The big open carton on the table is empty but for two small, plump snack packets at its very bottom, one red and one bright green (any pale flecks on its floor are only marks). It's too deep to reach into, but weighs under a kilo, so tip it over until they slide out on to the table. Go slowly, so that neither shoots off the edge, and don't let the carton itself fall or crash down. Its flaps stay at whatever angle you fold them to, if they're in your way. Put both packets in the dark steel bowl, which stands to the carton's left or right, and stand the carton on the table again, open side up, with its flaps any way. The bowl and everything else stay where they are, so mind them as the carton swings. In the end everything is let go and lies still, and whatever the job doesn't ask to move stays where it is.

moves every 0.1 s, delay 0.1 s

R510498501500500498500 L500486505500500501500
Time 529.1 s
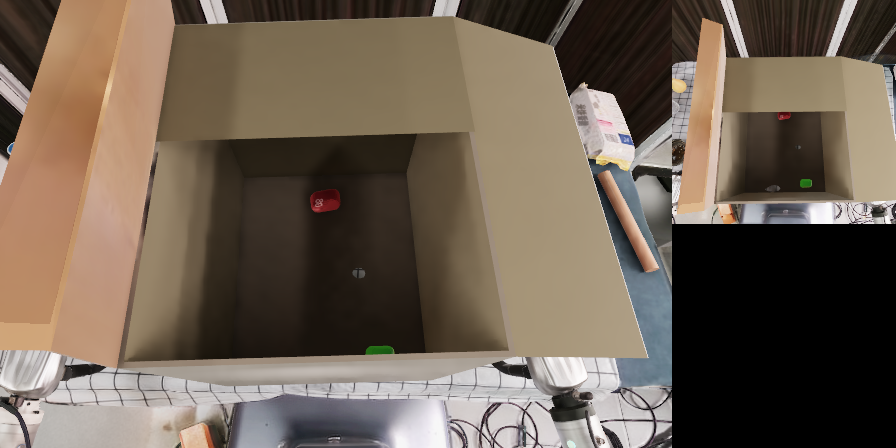C566 R563675280440570539489444582106e613615209 L405669281537577553502443582103e373604207

R519497503500499496500 L500472510500501502500
R524496504500499494500 L499464514501501503500
R515497502500499495500 L498479509
R515496501500499496500 L499479509500501502500
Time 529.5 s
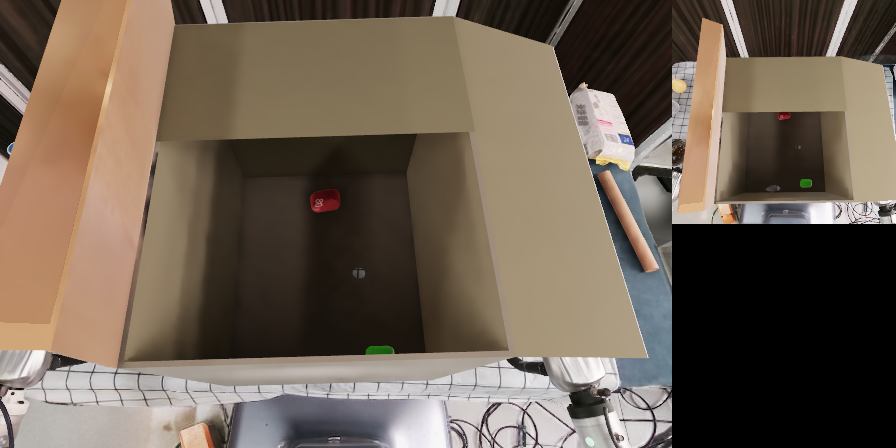C566 R570673281443572538486445582106e614610209 L405659285535577552504443582103e372595208

R519495502499499495500 L500472510499501503500
R523494503500499493500 L499464514501501504500
R515496502500499496500 L499479509
R514495502500499496500 L499478508500501502500
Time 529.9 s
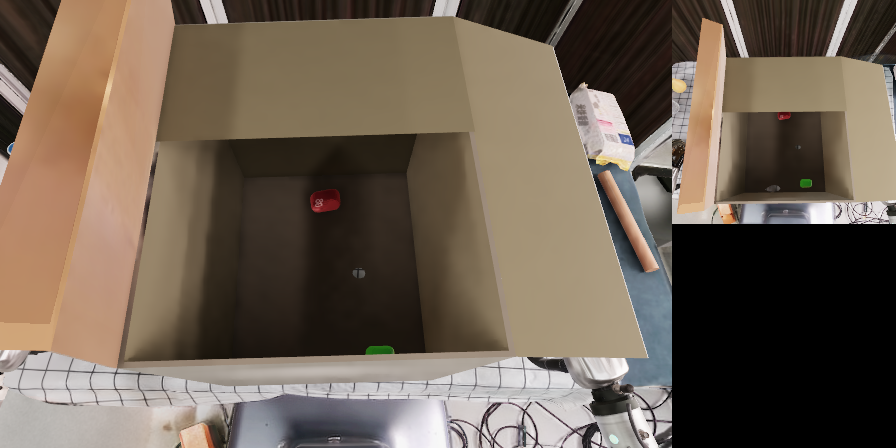C566 R577671282447576537482446582106e616604210 L405648288533579552507443582103e373583210

R517492503499499494500 L500471510499501502500
R522490503499499493500 L499464514501501503500
R514493502500499496500 L500479508
R514493502500499496500 L500479508500501503500
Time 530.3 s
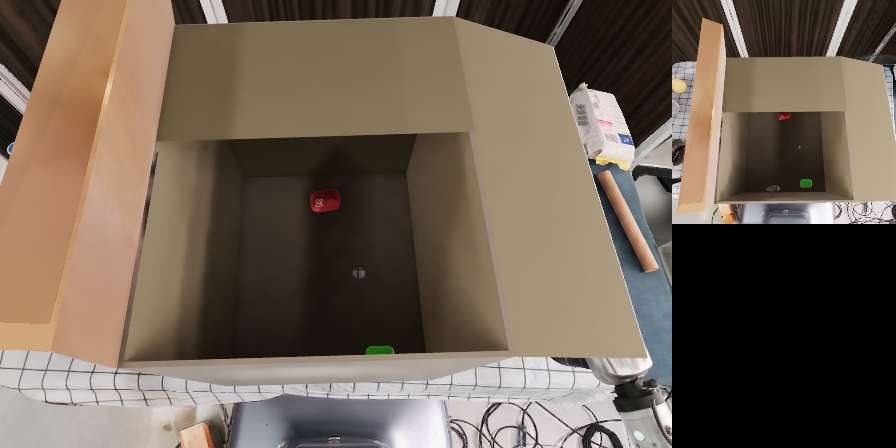C566 R584668283451580536477448583106e616598210 L405637292532580551510443582103e375572211

R516489502499499495500 L500472511499501503500
R521487503500499493500 L500463514501502503500
R512492502500499496500 L500478508
R511490502499499497500 L499478508501501503500
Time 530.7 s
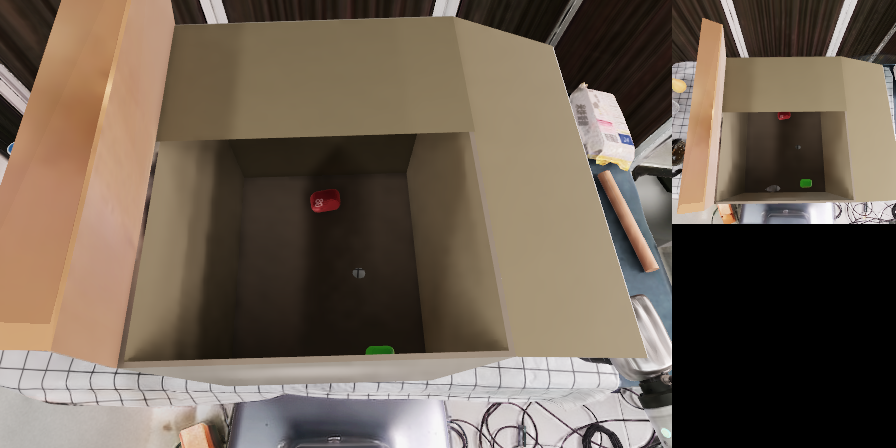C566 R590664284456583536474450583106e616592210 L405626296530581551513444582103e380561210

R514486502499499497500 L500472510
R517482503499499495500 L501464513501501503500
R511490502499499497500 L500479508
R512484502499498498500 L501470511500501503500
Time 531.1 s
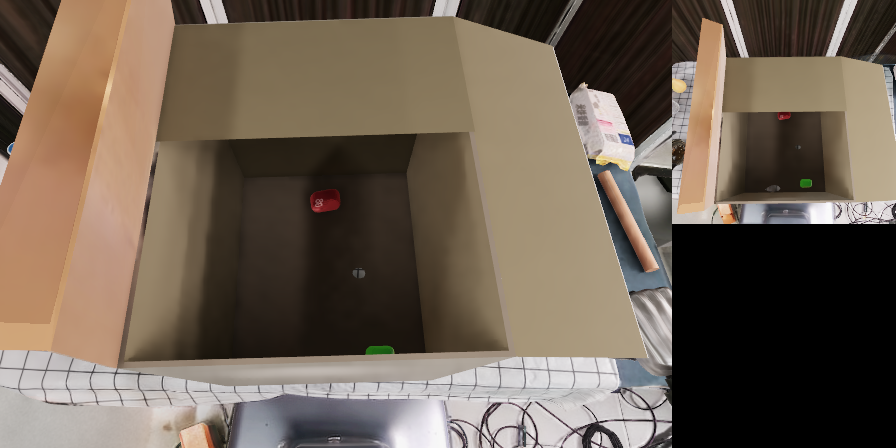C566 R595659284459585534471453583106e615585211 L405616300529581551515444581103e386551208

R516475502498498498500 L501457515499502503500
R520467504498498497500 L506444519501502505500
R519467503498498497500 L509448518500502505500
R517467503498498497500 L514448518500502504500
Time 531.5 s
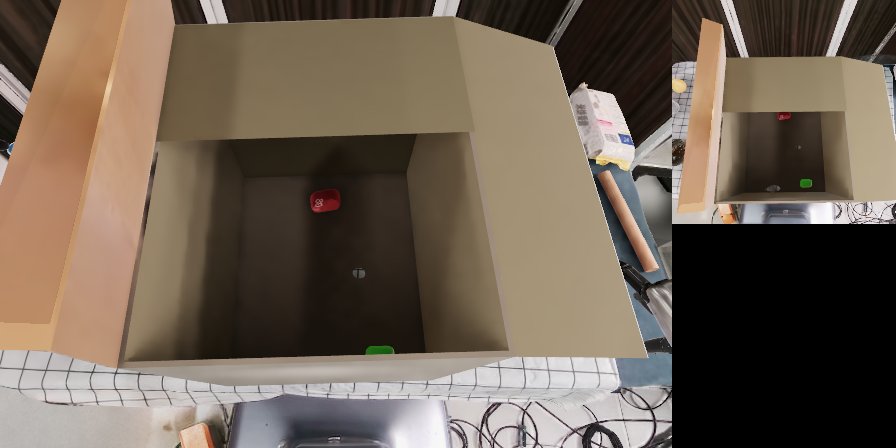C566 R601649285458586530469455584106e613575211 L406598306528583549519446582103e394541204

R514466503497497498500 L516450518500502504500
R510464504496497498500 L521451517500503504500
R508464504496497497500 L522452516500502504500
R503463504497496497500 L525453516500502504500
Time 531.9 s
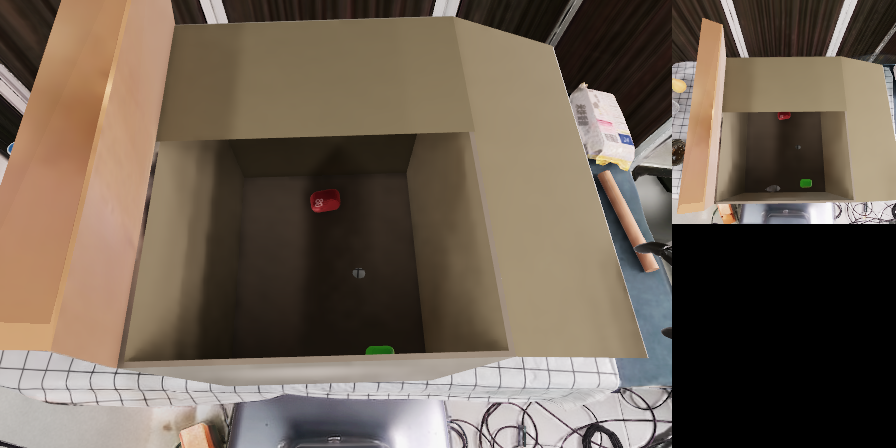C566 R606635286457587524466460585106e608563210 L414578313527584547522447582103e401536198

R501463505497496497500 L528455516499502504500
R498463506497496496500 L532459514499502506500
R496464506497496496500 L533465512499502507500
R497478503498498497500 L521479508501502506500
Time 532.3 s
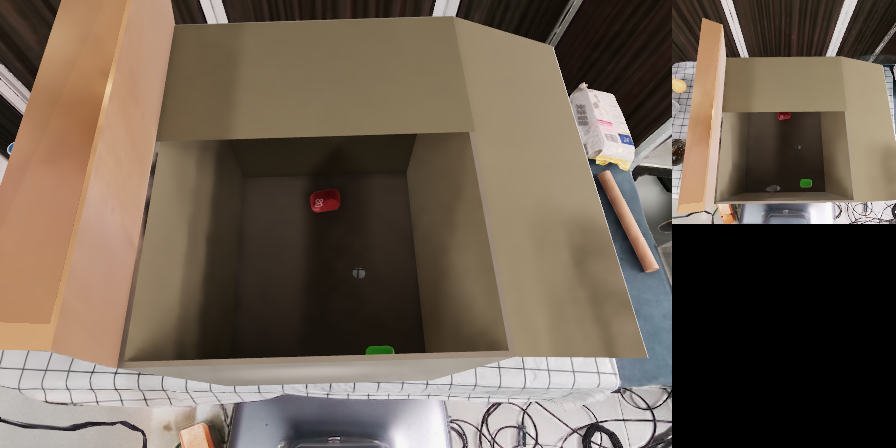C566 R605621288458589517461465585106e602554210 L426560319527586544525450583103e402536198

R497485504498497496500 L518484508502501507500
R493485505496496497500 L527484507
R492480508497495497500 L531482508501501507500
R495487505498497498500 L519488506501501507500
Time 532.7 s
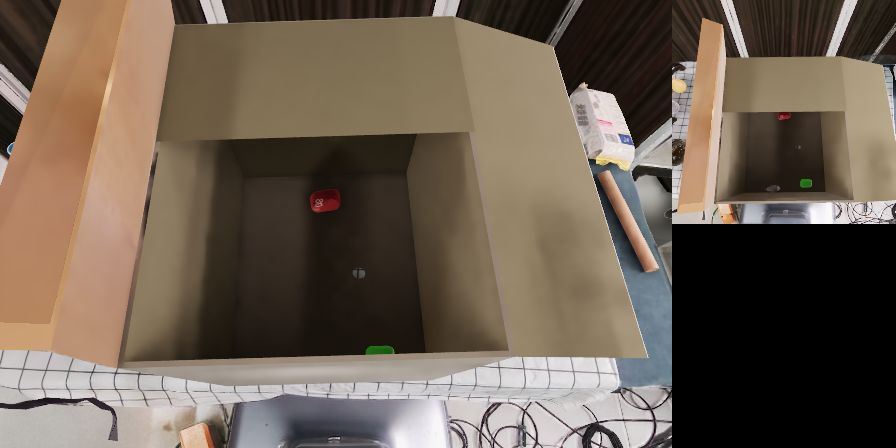C566 R603613290460591511456471585106e598549209 L436553321526587543527451583103e401536201

R491496505498496497500 L525494505501501507500
R485501506496495497500 L534499504500500504500
R482499508496494497500 L540500504499500503500e534483505
R488499506498496497500 L533497503500499503500e532485502
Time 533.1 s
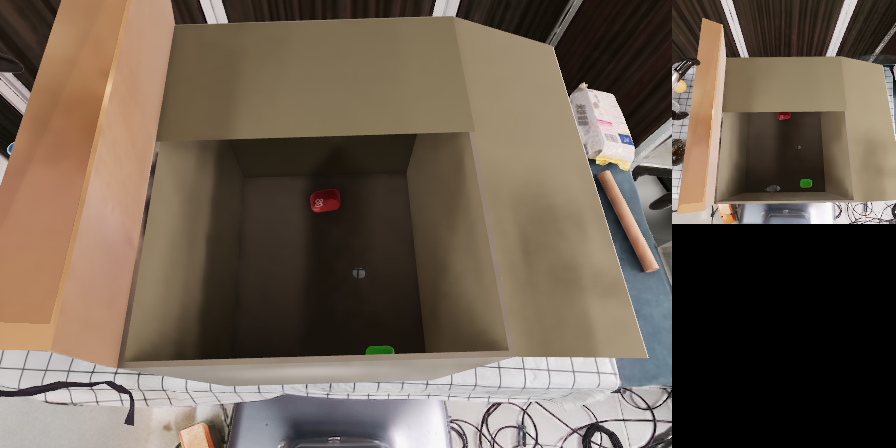C566 R598612292462592504451476584106e596547209 L444552324522588542531452582103e405535204

R490500504499497498500 L532497501e530486500
R489502503498498499500 L528498500e525490499
R488502503498498499500 L521501500
R490501503 L513504501
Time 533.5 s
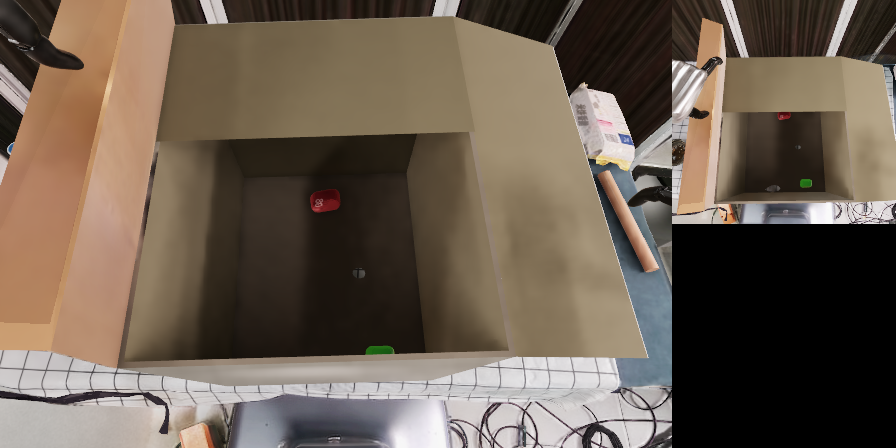C566 R594612293464593500447480582106e595547210 L455552324520588543531453582103e414530205

R492501503499498499500 L511504501500500501500
R494501502 L509503500
R495501502 L508502500
R495502501499499499500 L507503500
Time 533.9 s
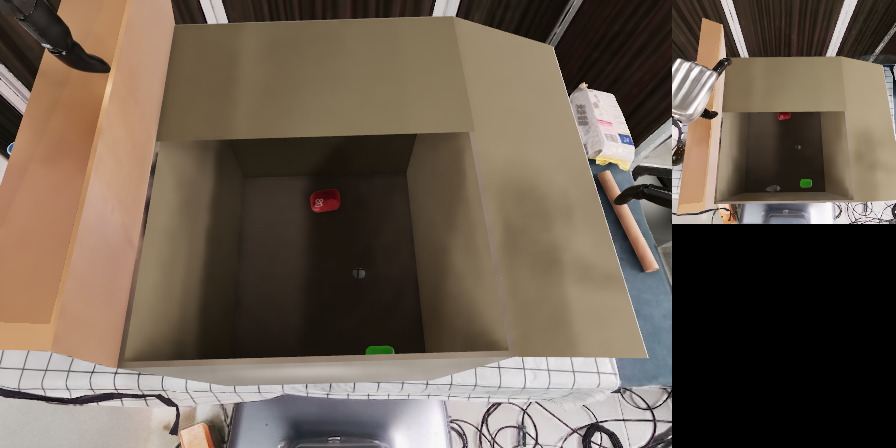C566 R591613294465594498445481582106e594546210 L459554324519588543532453582103e417529206

R495501501 L507503500
R495500502499498499500 L507503501
R496500501 L505502501
R498500501 L503501500
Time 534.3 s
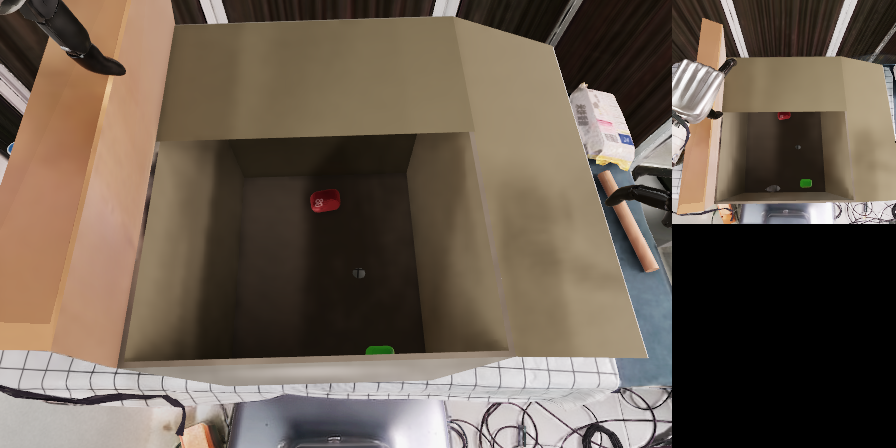C566 R589614295466594496444483581106e594546210 L461555325519588543532453582103e419529206

hold
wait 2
R502508504499499501500 L506513501494501505500
R504517507 L511526503488502509500
R503521507498499502500 L508534503487503510500
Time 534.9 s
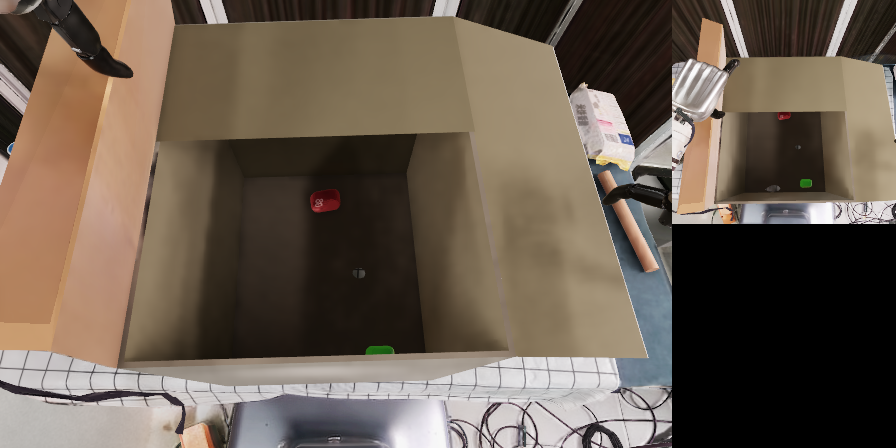C566 R590615296466594495443483581106e595547212 L463558325516591538534459584103e422529208

R502521507497499502500 L499535504488503510500
R499522505497499502500 L488529504491502507500e508502514
R496523503498499502500 L482523503494502505500e499502510
R493522503498500503500 L477513503495500501500
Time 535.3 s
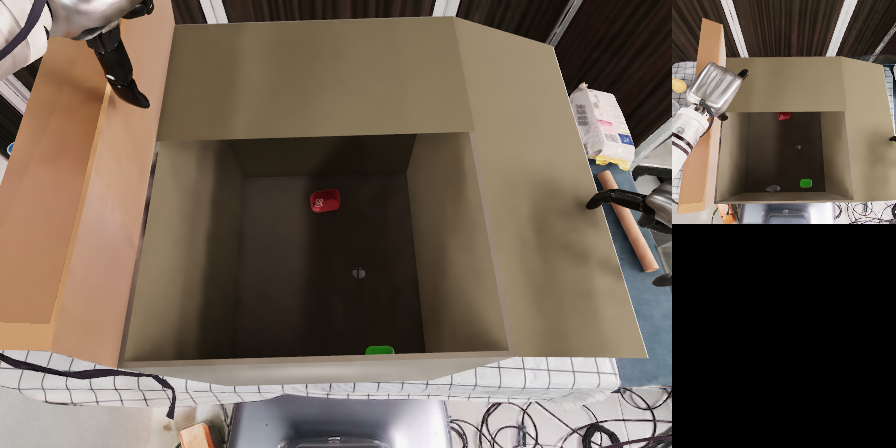C566 R590624298464593492442484580106e599552216 L461570327504597525542476587103e428529214

R490522502497502504500 L475505502496501501500
R485522502498502504500 L473501502497500499500
R483521502499502504500 L470501502497499497500
R481520502498502505500 L469501502497498496500
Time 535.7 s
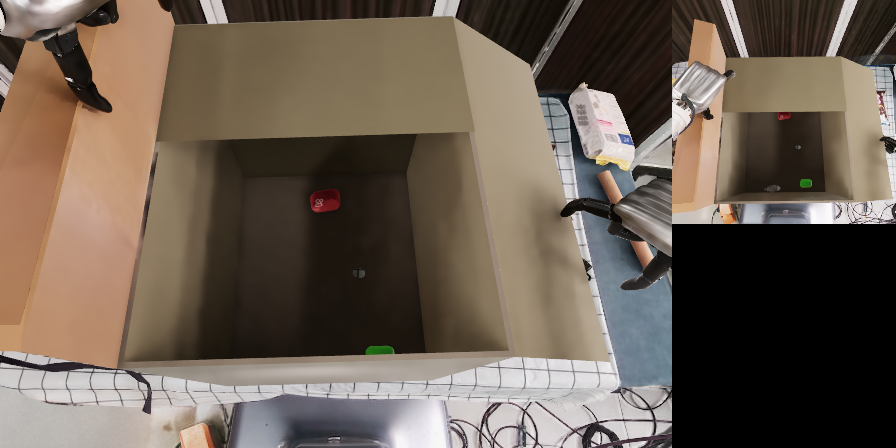C566 R585633299460591490444484581106e601556219 L451572328504598519543481588103e424530217

R480521502498502506500 L468501502497497496500
R479520503499501506500 L468504502498497496500
R478519503499501505500 L468508502498497496500
R478516503499502505500 L468512502498497495500
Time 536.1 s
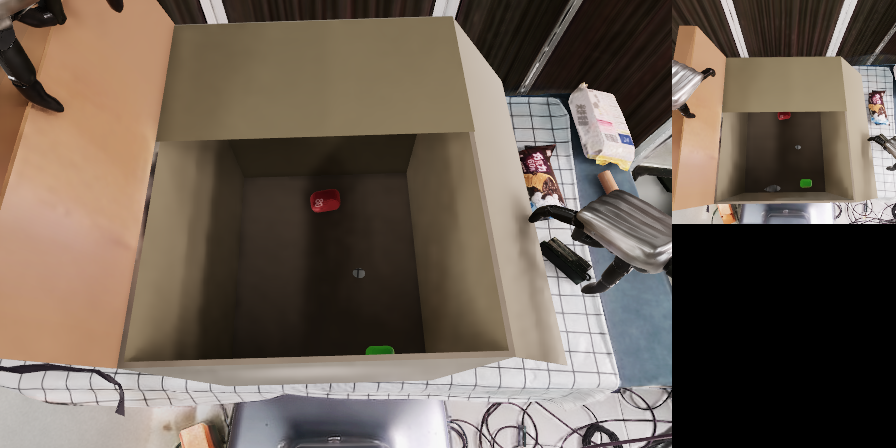C566 R577641301454588490446481582106e603560222 L439574329508598516539482590103e418532219

R477514503499502505500 L469514502499497494500
R477512503499502504500 L469517502499496493500
R477510503498502504500 L469520502499495493500
R486505501499501503500 L481512501500496496500
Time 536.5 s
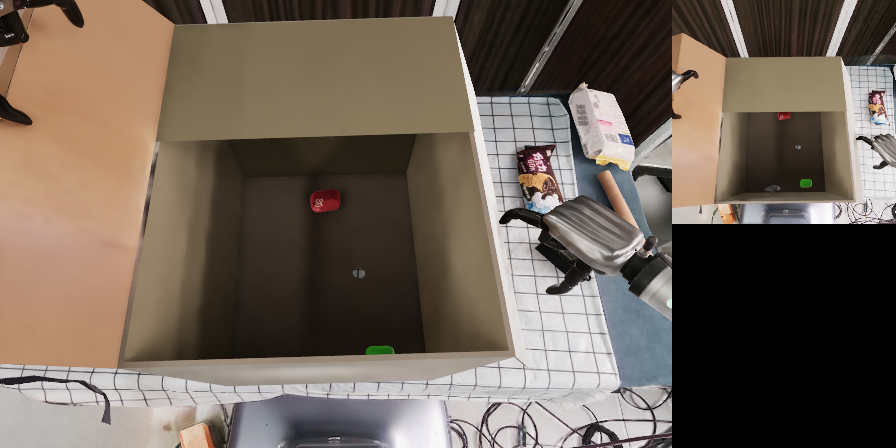C566 R568646302449586490449479584106e604563224 L426580330515598515534481592103e412535220

R486504502500501502500 L483514501500496495500
R483504503500501503500 L480520502501496493500
R486503501499501503500 L482517501499496494500
R493499507500501501500 L485517501500495494500
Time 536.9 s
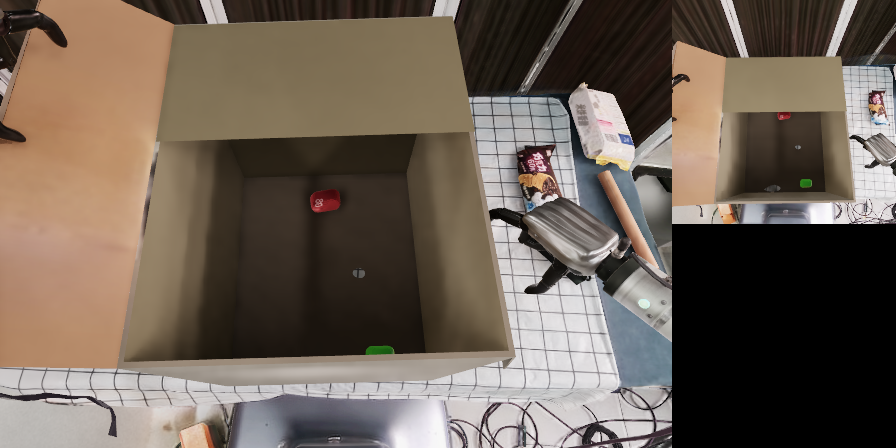C566 R563648303447584491451478585106e604565225 L418587331521596516527479594103e408537221

R497497513502502501500 L486525502500496493500
R498497511 L486522500498495493500
R503495512502502500500 L490522502500496494500
R508490518503502499500 L492529503501496493500
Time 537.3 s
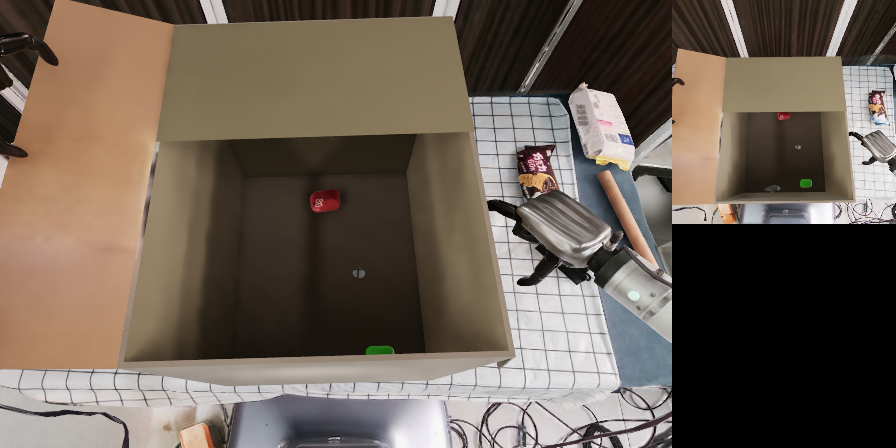C566 R561647306446584493453476585106e604566226 L413595331527595517521477595103e404540223

R506491515503502499500 L492526501498495492500
R505493518503502498500 L497524502499495492500
R505491524504503498500 L501530504501495493500
R503491520504502499500 L501527502499495492500
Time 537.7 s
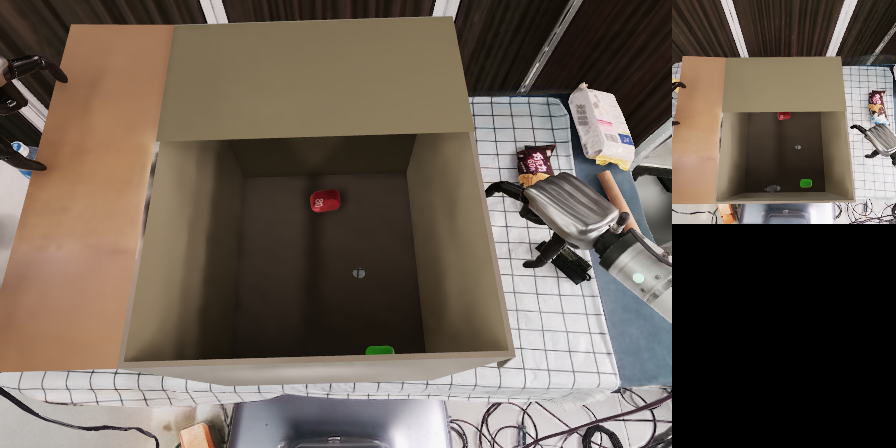C566 R564644314448585498455474585106e604566228 L411606333534592520514474596103e401544226

R500494522504503500500 L503524503500495492500
R500496530504505499500 L505529505502495493500
R498496523503504500500 L505524503500496492500
R497497524502504501500 L507520505501497493500
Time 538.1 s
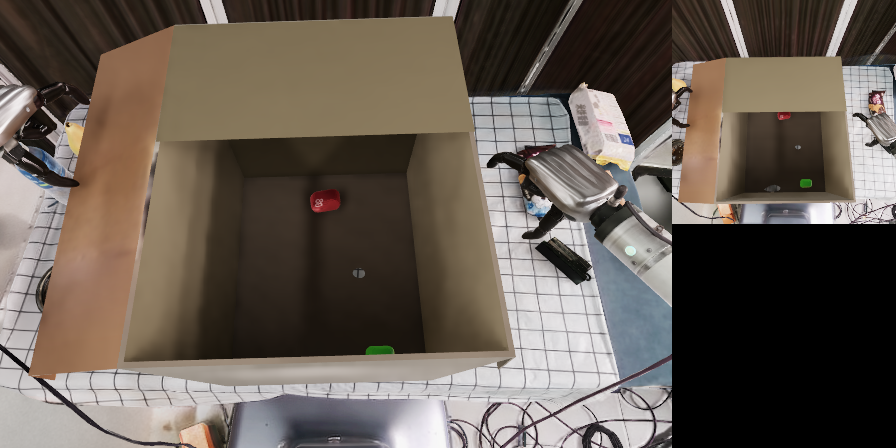C566 R565642323450586506458470586106e603568231 L412618334541589523505473596103e398549231

R499497532502506501500 L511523508503497494500
R498496524502504501500 L510520504501497494500
R495497523502504502500 L511514505501497496500
R496498531502506501500 L515515507502498496500
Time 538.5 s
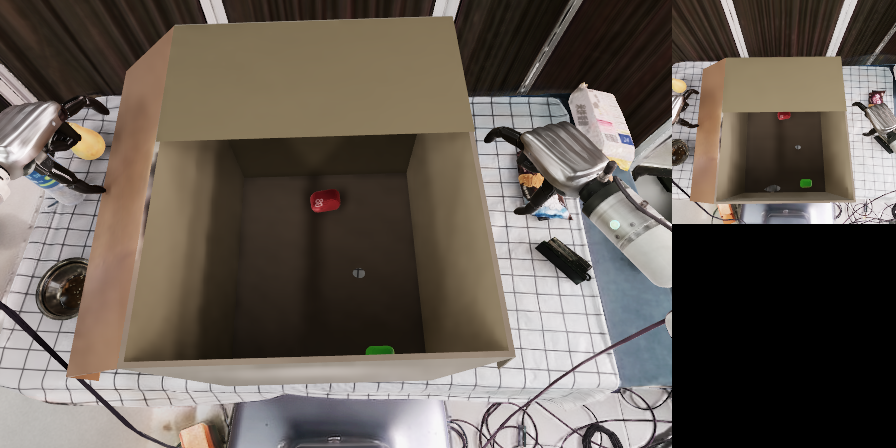C566 R564640334450586512464467587106e602571235 L415626336545585527499471596103e398554236

R495498524502504502500 L515514504501499496500
R493499524502504502500 L513510505502498497500
R493500531502506501500 L516509507502498497500
R491498525501504502500 L515508504501499497500
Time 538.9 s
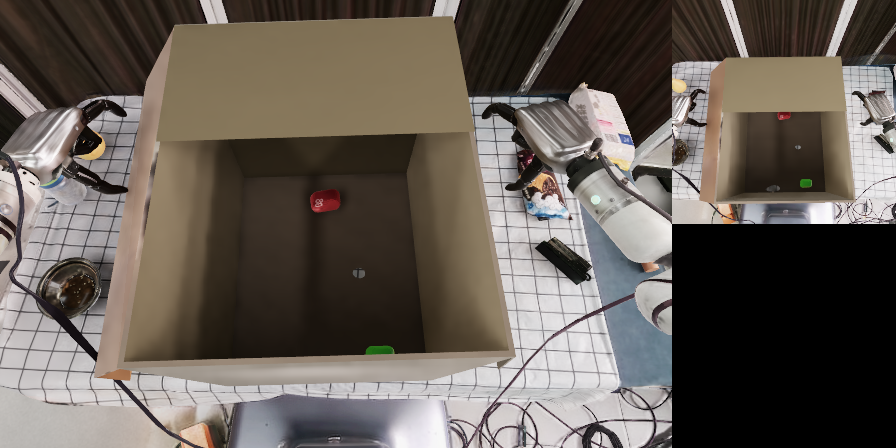C566 R563640345450585518471464589106e599575240 L420631339548583530495468595103e399559241

R494500510 L513506505502499498500
R499500502 L516508507503499498500
R501500501 L511511509503503504500
L502510511503506509500
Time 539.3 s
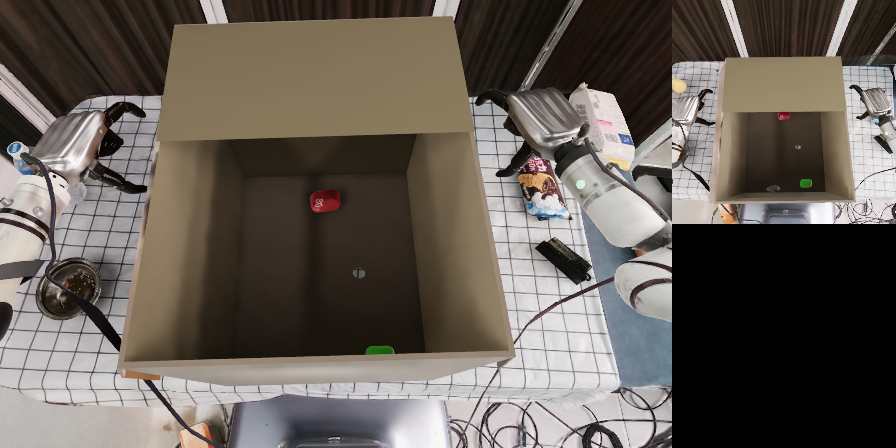C566 R561640349449584520473463589106e597577243 L426635341548581533494466594103e401562245

L497505508502505507500
L494505503501504505500
L491504502501504506500
L491503501500503505500
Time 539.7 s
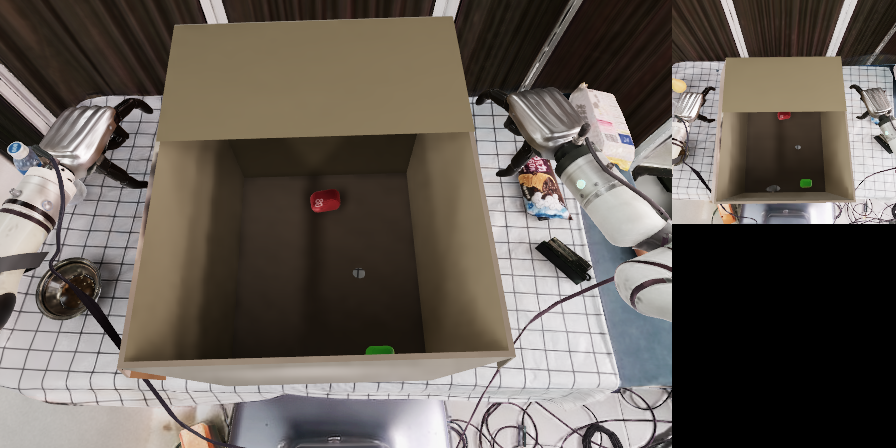C566 R561640349449584520473463589106e597578243 L424637344543584532504462593103e402566247

L492502501500503504500
L492502501500503505500
L492503501500503505500
L493503501500502504500
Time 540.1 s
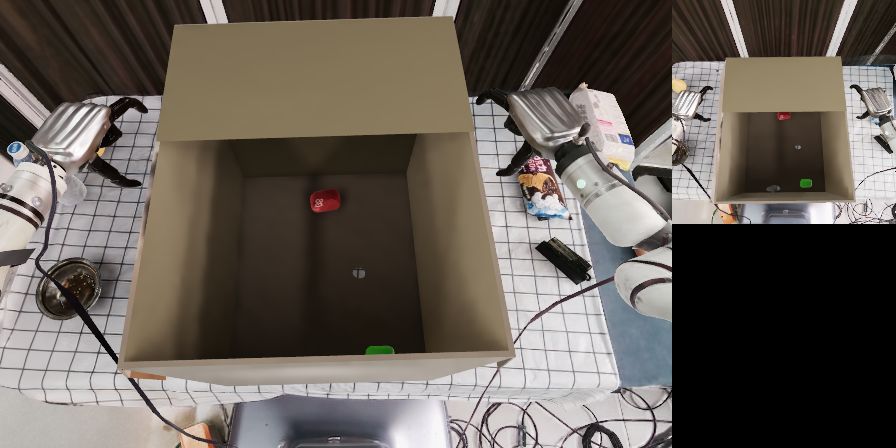C566 R561640349449584520473463589106e597578243 L421637345539587531510462592103e401566247

L495502500
L498502500
hold
hold
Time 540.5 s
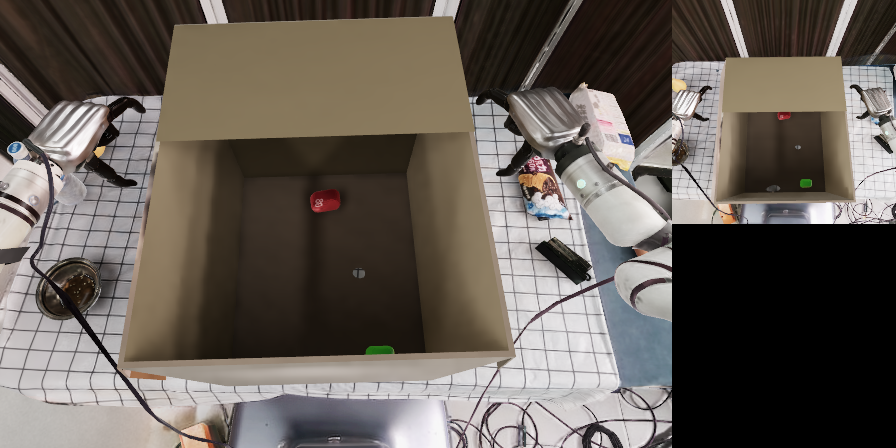C566 R561640349449584520473463589106e597578244 L420637345537588531512462592103e401568248

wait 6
R499508504499497505500 L501511504499504497500
R498517509498495509500 L502522509498508493500
R499522509497493508500 L504527508497510493500
R495519506497493508500 L508523506497510493500
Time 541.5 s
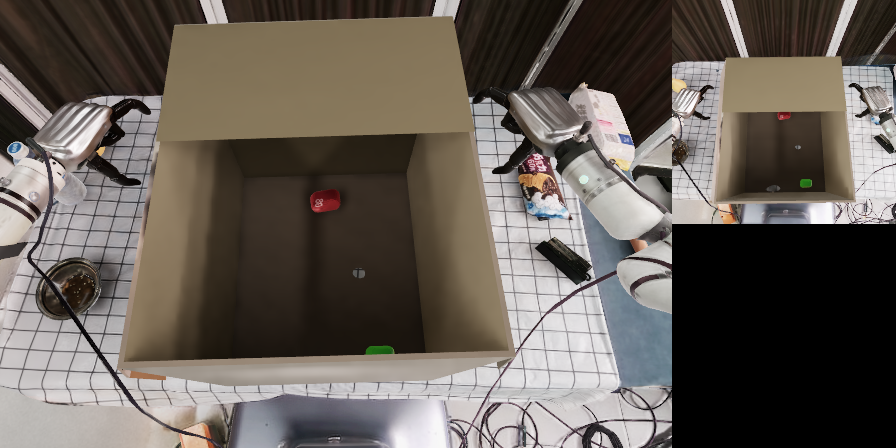C566 R561643352439578515474462589106e596584246 L420642348546585526515463592103e400575250

R494511504500495503500 L506514503499506497500
R490506501500496502500 L509508500500503500500
R488502501499497503500 L512501501
R491501501 L511498502
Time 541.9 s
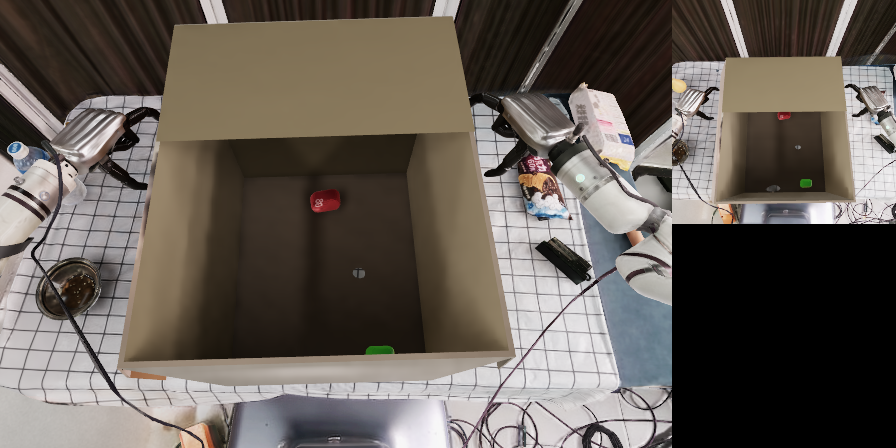C566 R558647353433574510471462588106e593591250 L423648349551583521520465591103e401585252

R492501500 L511497502
R493500499 L511497501
R492500499 L511496501
R494499500 L507495502
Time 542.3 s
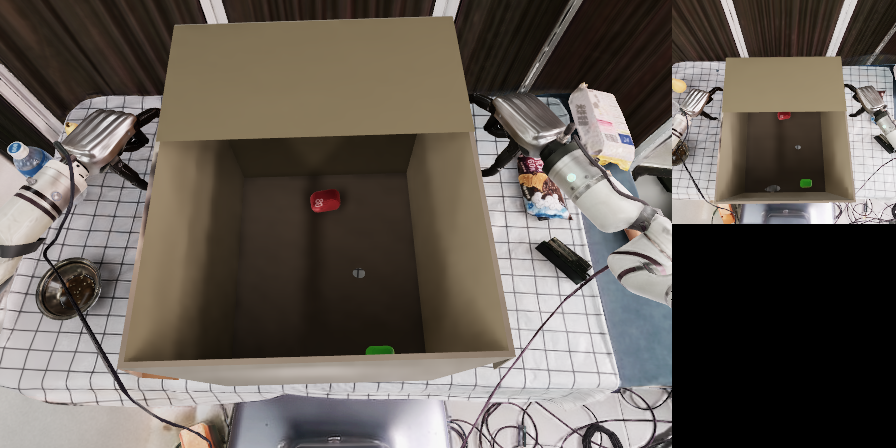C566 R556648353433574509470462588106e592591251 L426649349551583520521465591103e402584253

R494499500 L507495502
R493498499 L508496502
R492498499 L509496502
R493498499 L506495502
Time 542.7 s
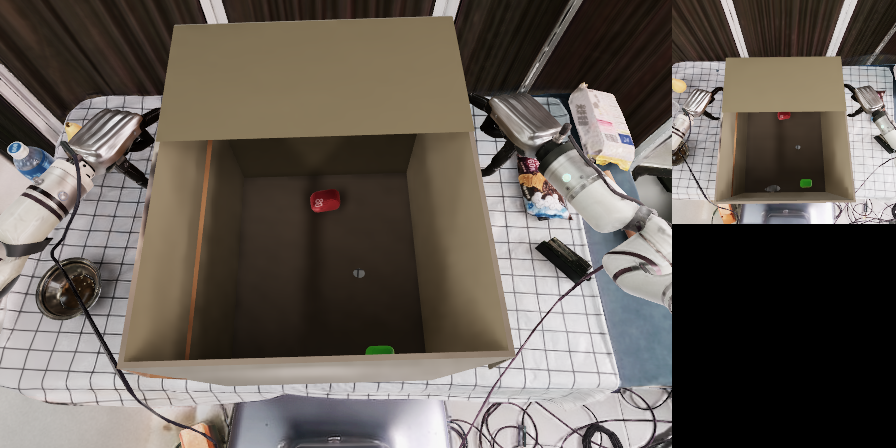C566 R555648353433574509471463588106e592591251 L428649349551583520521465591103e402583253

R493499499 L504495501
R494499499 L503495501
R494499499 L502496502
R494499498 L502496502
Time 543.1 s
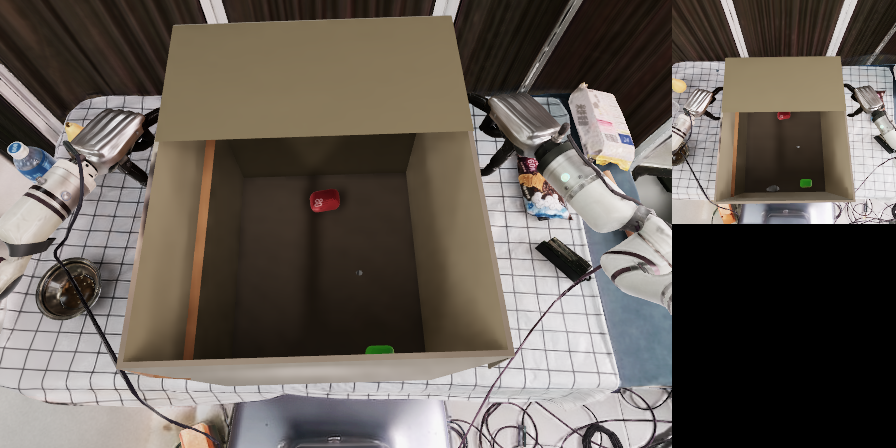C566 R554648353433574510471463588106e592590251 L429648349551583520520465591103e402583253

R495499498 L503497501
R496499499 L502498500
R497499499 L502498500
R497499499 L502498500
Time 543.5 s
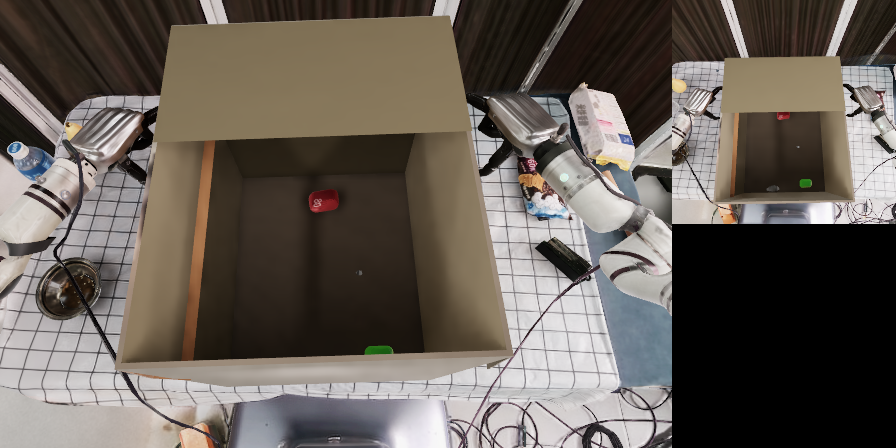C566 R554648353433574509471463588106e592590251 L429648349551583521520465591103e402583253

R497499499 L502498500
R497499499 L502498501
R498499499 L502498501
R498499499 L502498500
